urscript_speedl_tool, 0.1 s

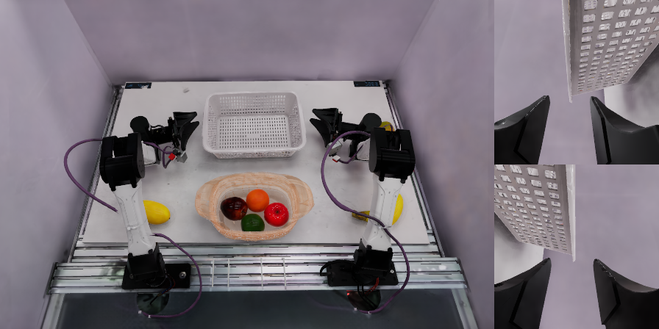R 219 854 685, -98 -1 22, 1 -100 1, 47. L -201 855 679, 97 0 25, 1 100 -2, 47. Camera 959, -2 86 50, 100 2 0

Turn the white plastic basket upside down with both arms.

speedl(in_tool([0.014, -0.002, 0.054, 0.00, 0.00, 0.00]), a=5) # right
rq_move(113) # right
speedl(in_tool([0.018, 0.002, 0.053, 0.00, 0.00, 0.00]), a=5) # left
rq_move(116) # left
